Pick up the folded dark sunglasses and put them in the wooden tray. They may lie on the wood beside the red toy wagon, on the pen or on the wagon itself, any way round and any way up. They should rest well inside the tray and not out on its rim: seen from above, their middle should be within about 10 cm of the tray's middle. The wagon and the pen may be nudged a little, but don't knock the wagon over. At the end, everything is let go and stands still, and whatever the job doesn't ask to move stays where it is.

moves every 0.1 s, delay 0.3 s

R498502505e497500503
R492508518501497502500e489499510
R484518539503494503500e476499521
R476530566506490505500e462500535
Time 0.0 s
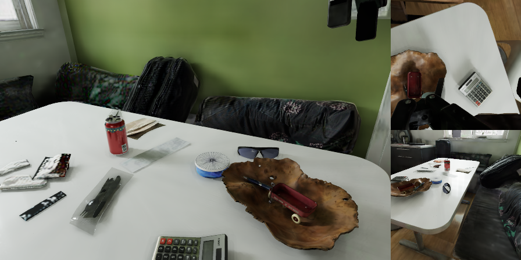C525 R547510332497595467425477438089e648429286

R471545591508487506500e448504551
R469560611509483505500e437510565
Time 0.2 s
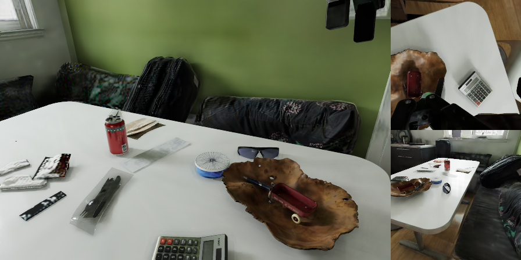C525 R546512334496595468426476437089e646429288

R476548586506486503500e449510553
R478558594508484502500e445518560
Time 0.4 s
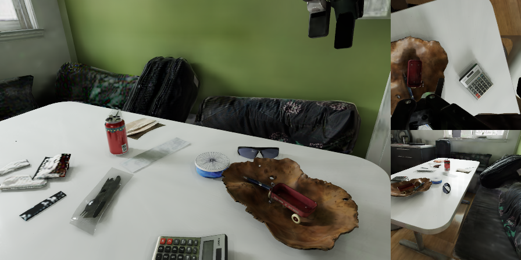C525 R543517345494596472431476432089e641429293

R481569604510481502500e444527565
R488584621513477503500e443538574
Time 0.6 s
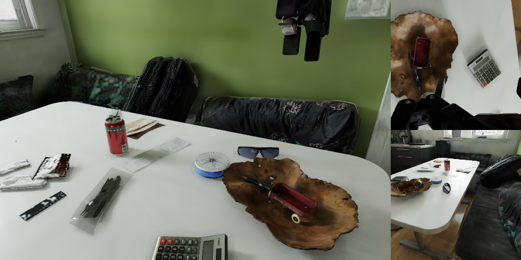C525 R540526360493597475436477427089e634430301

R493567593509482501500e457532559
R499577595509480500500e458541563
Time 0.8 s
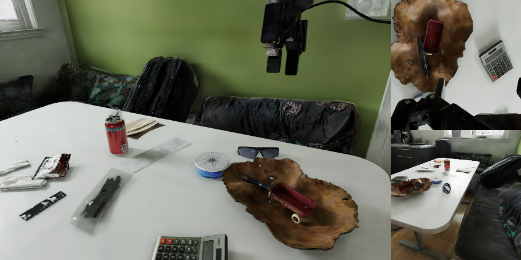C525 R537534372494598479442479421089e626433309

R504583594510478499500e462548563
R511591599512475499500e465556564
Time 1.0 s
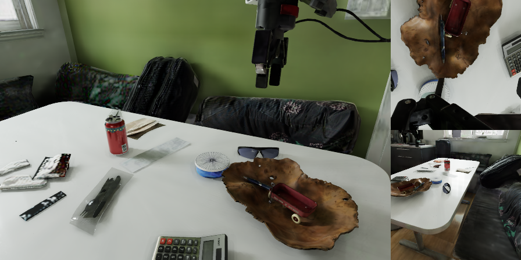C525 R537547389494599484451483415089e620437318

R510569574509481499500e474544548
R514569568508482498500e478546545
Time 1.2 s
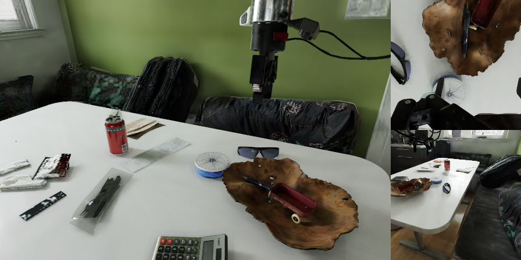C525 R538558401496599488459487410089e614443327

R514562559508482498500e483544538
R514555553508483498500e487541533
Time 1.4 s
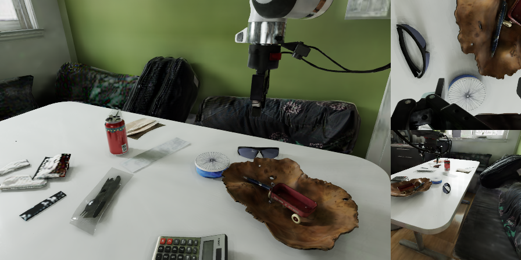C525 R541571414497600492469492405089e610450335

R512542542506487498500e491533526
R507525528504492499500e494522516
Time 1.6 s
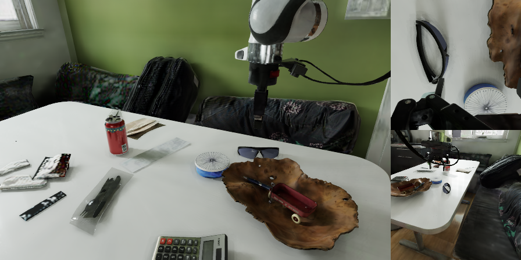C525 R543581421499600495476495403089e607456341

R501509518503495499500
R498499511502496500500
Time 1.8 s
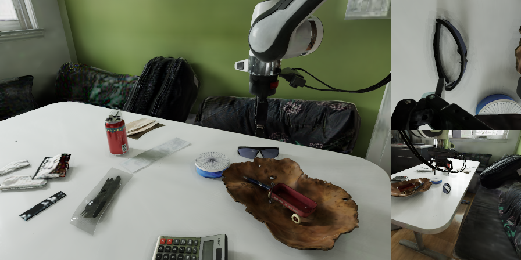C525 R546589427500600498483498401089e606461345

R498496508502497500500
R500497506
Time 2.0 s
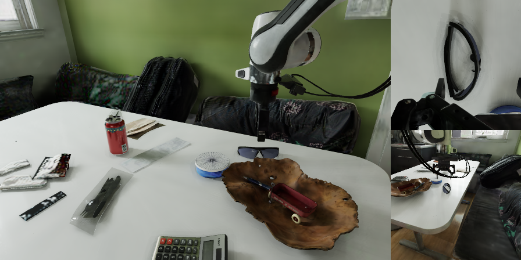C525 R547592429500600498485498401089e605464347

R501498505
R501499504
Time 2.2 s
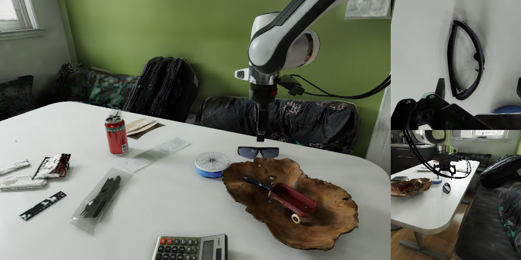C525 R546592430500600499486499401089e605464347

R502500503
R502500502
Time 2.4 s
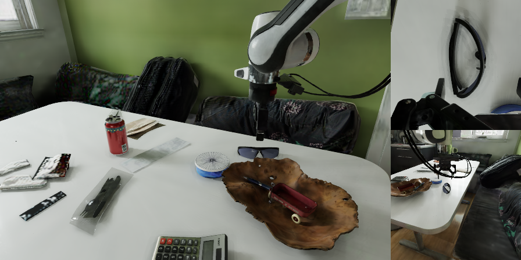C525 R546591431500600499487499401089e605464347

hold
hold
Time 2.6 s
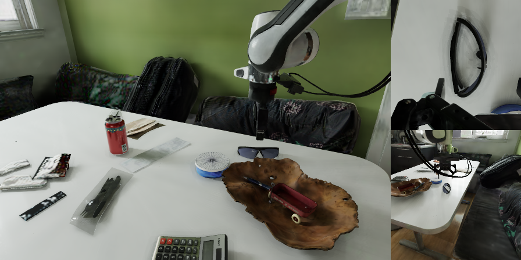C525 R546591431500600500488500401089e605464347

hold
hold
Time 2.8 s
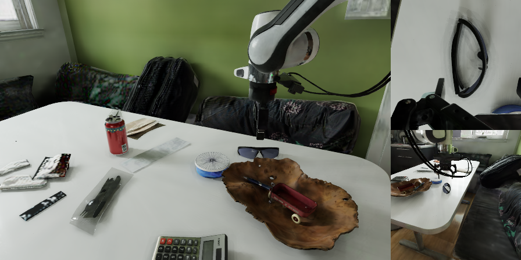C525 R547591431500600500488500401089e605464347

hold
R502509502
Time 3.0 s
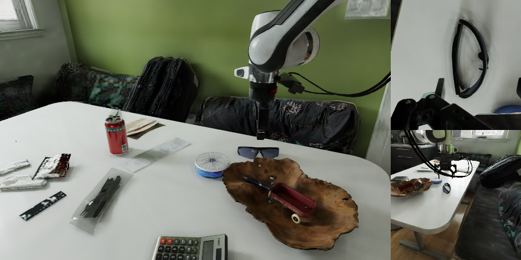C525 R547591431500600500488500401089e605464347

R504518503500499500500
R505525505500498500500
R505530506500497500500
R503530505
R501527505
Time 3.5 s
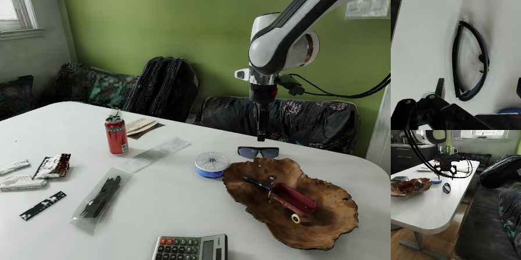C525 R548594432501600500489500401089e605466348

R499523504
R498514503
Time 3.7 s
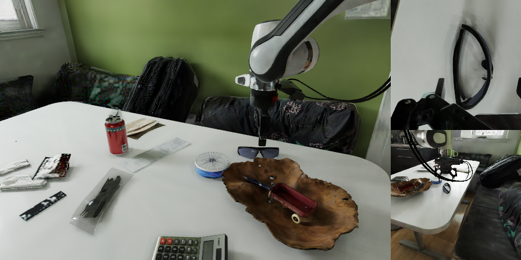C525 R549599432501600500490500400089e604468349

R498511503
R498508503
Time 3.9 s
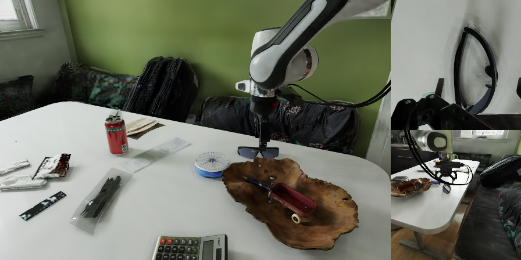C525 R549603432501600500491500400089e603470351

R498508502
R499509502
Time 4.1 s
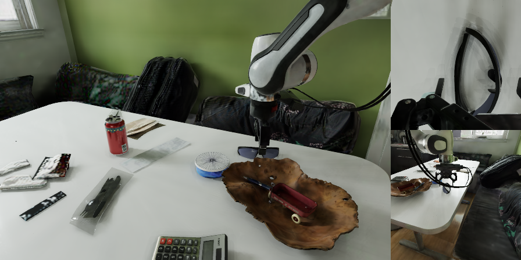C525 R549605432501600500491500400089e603472351

R499510502
R499511502
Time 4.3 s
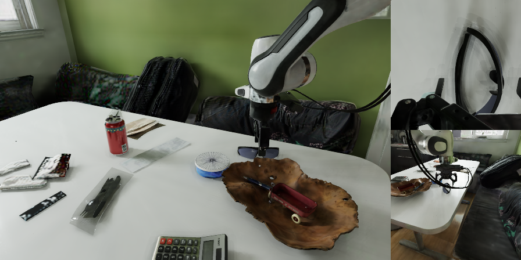C525 R549606432501600500491500400089e603473352

R498508502
R498505502
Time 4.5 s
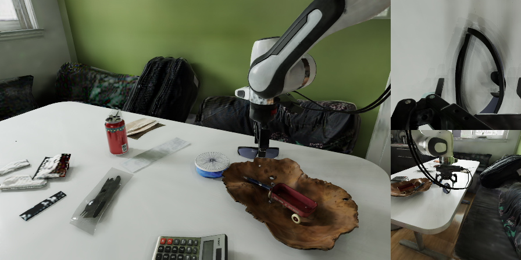C525 R549608432501600500491500400089e602473352

R498502502
R498500501
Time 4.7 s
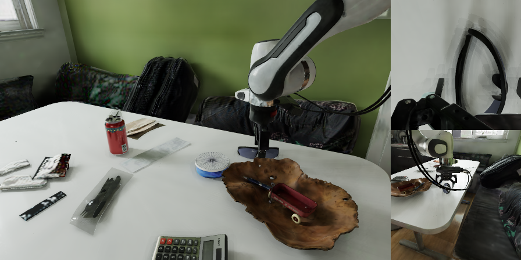C525 R549609432502600500491500400089e602474352

hold
hold
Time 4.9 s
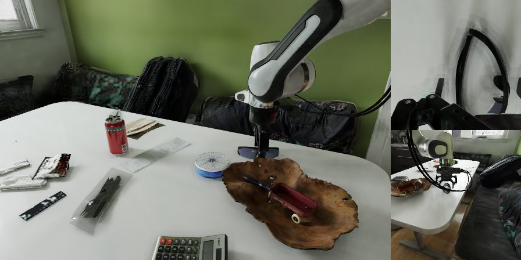C525 R549610433501600500491500400089e602475353

hold
hold
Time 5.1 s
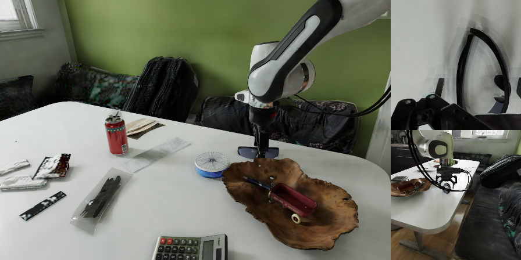C525 R549610433501600500491500400089e602475353

hold
hold
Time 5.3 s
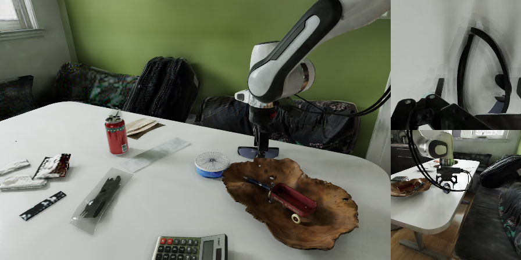C525 R549610433501600500491500400089e602475353

hold
hold
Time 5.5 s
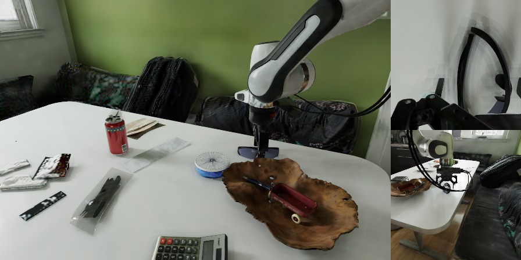C525 R548610433501600500491500400089e602475353

hold
hold
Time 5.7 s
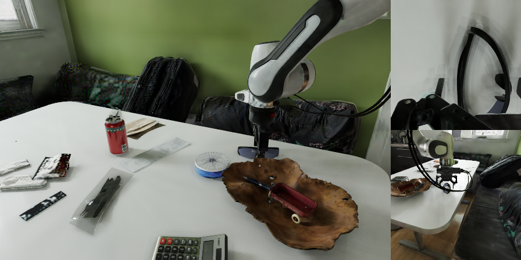C525 R548610433501600500490500400089e602475353

R501501500500500500460
R501500500500500500460
R501500500500500500460
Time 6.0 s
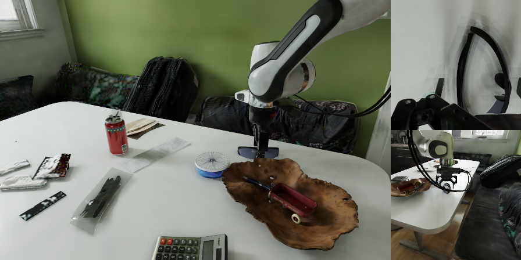C525 R548610433500600500491500400089e602475353

R501500500500500500460
R500500500500500500460
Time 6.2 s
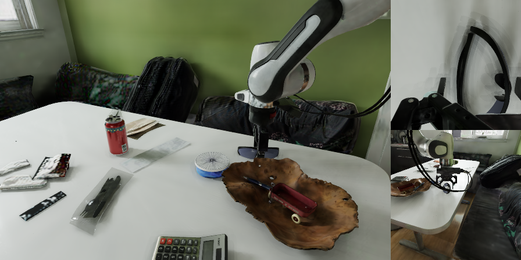C525 R548610433500600500491500400074e602475353

R500500499500500500460
R500500499500500500460
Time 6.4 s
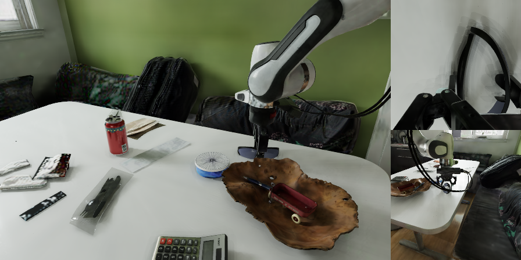C525 R548610433500600500491500400059e602475353

R500500499500500500460
hold
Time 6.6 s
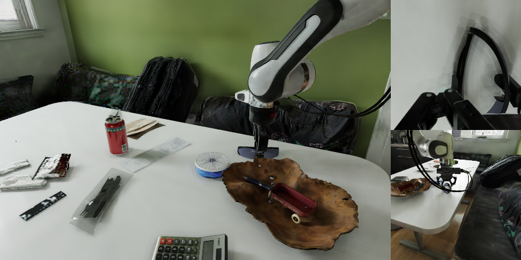C525 R548610433500600500491500400059e602475353

hold
hold
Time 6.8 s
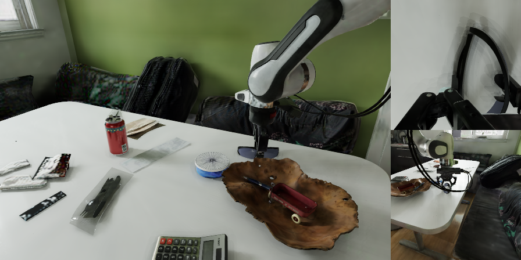C525 R548610433500600500491500400059e602475353

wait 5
R501489499
R501479499
R500458497500502500490
R501440494500504500490
R500433473499506499490
R499433453498507498490
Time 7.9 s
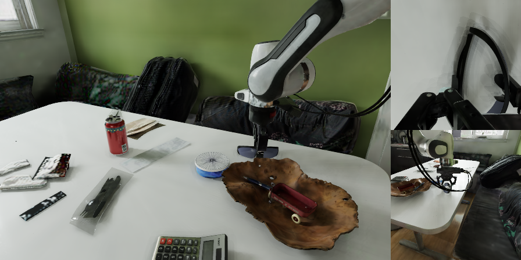C525 R548608434500600501491501400059e603474352

R498450438498508498490
R498466432497507498490
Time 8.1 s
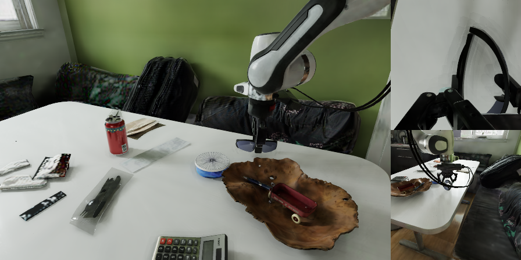C525 R546599435499600502490502401059e604469350

R501479433498507498490
R504487450499506498490
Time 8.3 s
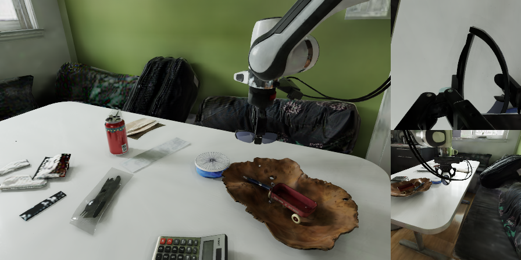C525 R544591429498600502488502401059e605463345

R504489455500507499490
R502488456500507499490
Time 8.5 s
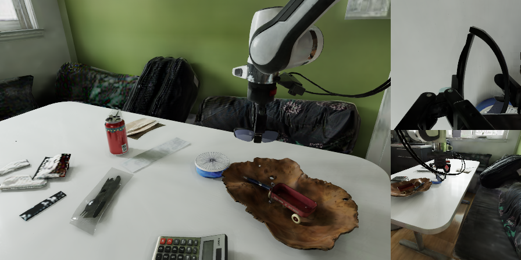C525 R543588419499600500486500401059e605458341

R501487454500507499490
R500487460501506499490
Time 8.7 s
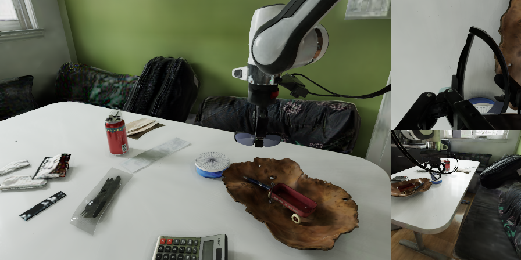C525 R542588412500600500484500401059e606455337

R500486464501506500490
R501487469501506500490
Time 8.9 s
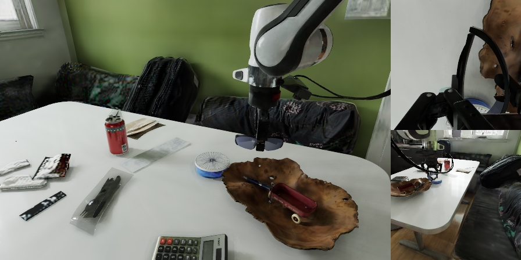C525 R542588406500600499482499402059e606452335

R502488473501505500490
R502489477501505500490
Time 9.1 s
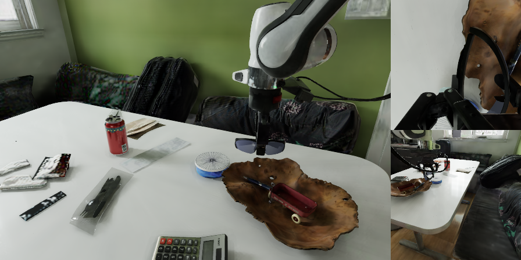C525 R540587400500600499481499402059e606450332

R502489480501505500490
R502490484501505499490
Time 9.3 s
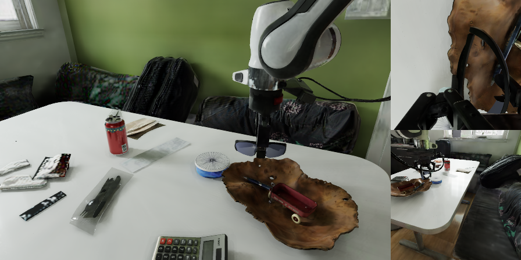C525 R540586396500600499480499402059e607449330

R502490486501504499490
R501490488501504500490
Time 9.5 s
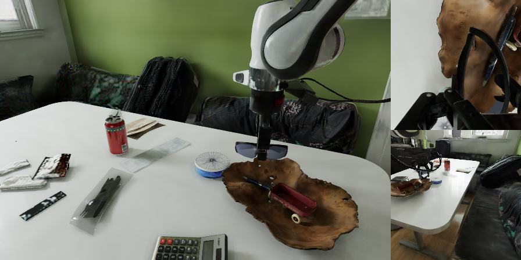C525 R540586393500600499479499402059e607448329

R501491489501504500490
R501491489501504500490
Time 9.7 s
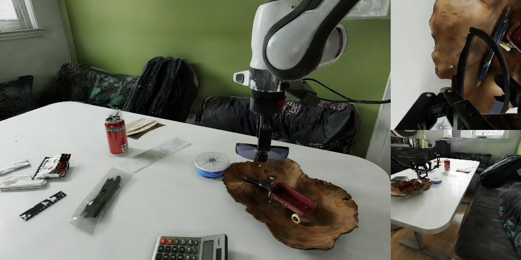C525 R540585391500600499479499402059e607447328

R502491491501504500490
R502491493501504500490
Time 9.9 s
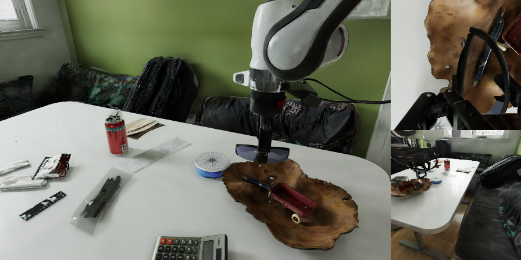C525 R539585390500600499478499402059e607447327

R502491496501503500490
R502492497501503500490
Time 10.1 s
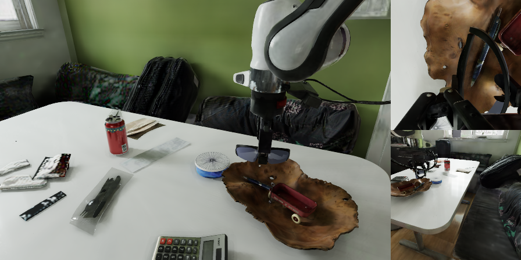C525 R539585389500600499478499402059e607446326

R502492498501503500490
R502492498501503500490
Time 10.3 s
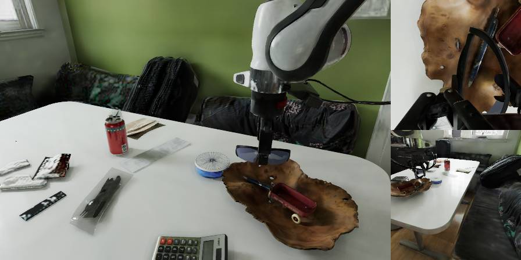C525 R539585388500600499478499403059e608446326

R502493499
R502495499
